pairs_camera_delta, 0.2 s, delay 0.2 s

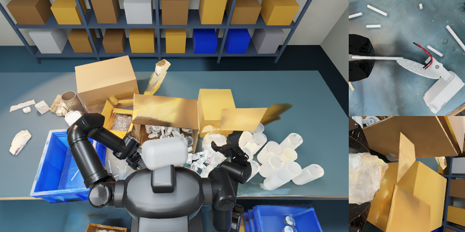R 282 144 1241, -23 -34 91, 96 -25 14, 92. L -254 345 1331, -2 57 82, -60 65 -47, 4. Camera 1315, 2 -57 -82

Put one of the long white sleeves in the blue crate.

L: position x=-26 y=-49 z=-26 rotation rx=+0.9 ry=-2.2 rz=-2.3 grip=-4
